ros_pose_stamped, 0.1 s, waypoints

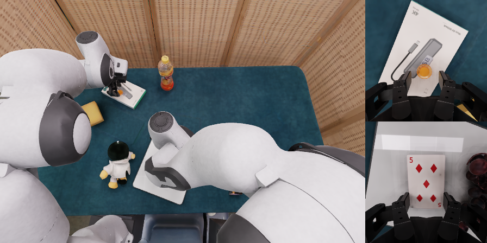R 351 70 35, -2 1 -100, -100 -7 2, 52. L 610 338 62, 0 0 -100, -100 -8 0, 46. Camera 169 -7 878, 35 3 -93, 10 -100 1
right_pose: {position: {x: 0.3510, y: 0.0695, z: 0.0348}, orientation: {x: 0.731, y: -0.683, z: -0.010, w: 0.004}}
right_gripper: {position: 0.0521}
left_pose: {position: {x: 0.6104, y: 0.3379, z: 0.0617}, orientation: {x: -0.734, y: 0.679, z: 0.001, w: 0.001}}
left_gripper: {position: 0.0461}

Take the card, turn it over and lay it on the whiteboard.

right_pose: {position: {x: 0.3605, y: 0.0757, z: 0.0294}, orientation: {x: 0.736, y: -0.677, z: -0.004, w: -0.002}}
right_gripper: {position: 0.0120}
left_pose: {position: {x: 0.6091, y: 0.3379, z: 0.0645}, orientation: {x: -0.734, y: 0.679, z: -0.001, w: 0.000}}
left_gripper: {position: 0.0463}
